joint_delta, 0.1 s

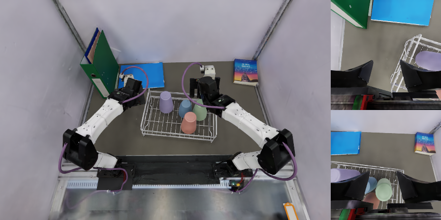R joints 33 77 62 -15 30 14, 373 -153 224, 89 0 -45, 1 -100 2, 86. L joints -25 80 67 -41 -28 -29, 334 224 169, 65 22 -73, 25 -97 -7, 86. Camera -163 8 944, 49 4 -87, 0 -100 -4

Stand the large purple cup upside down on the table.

R509514517493472495500 L528472484500517526500
